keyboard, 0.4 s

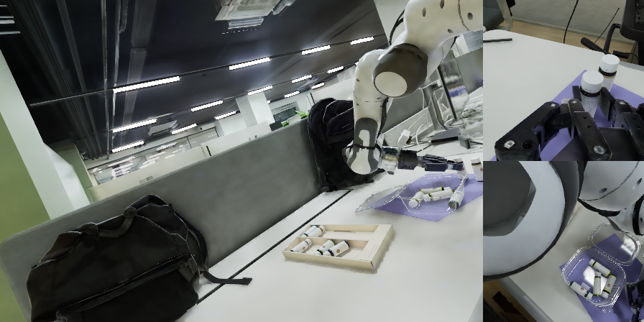R 650 332 801, 72 40 -57, -62 -1 -79, 23. Camera 391, -2 6 100, 93 38 0

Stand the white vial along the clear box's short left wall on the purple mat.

> r1 x22
